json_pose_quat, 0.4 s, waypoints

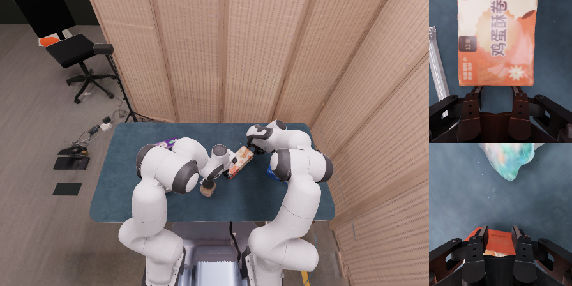R 631 -202 38, 8 33 -94, -62 -72 -31, 33. L 448 -29 39, 12 -11 -99, -65 -76 0, 34. Camera -160 18 1243, 57 1 -82, 6 -100 2
{"right": {"position": [0.631, -0.202, 0.038], "rotation": [0.172, -0.927, 0.332, 0.017], "gripper": 0.033}, "left": {"position": [0.448, -0.029, 0.039], "rotation": [0.030, 0.934, -0.347, 0.076], "gripper": 0.034}}

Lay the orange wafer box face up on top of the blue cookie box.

{"right": {"position": [0.619, -0.199, 0.101], "rotation": [0.176, -0.923, 0.343, 0.016], "gripper": 0.034}, "left": {"position": [0.458, -0.038, 0.101], "rotation": [0.029, 0.931, -0.358, 0.072]}}
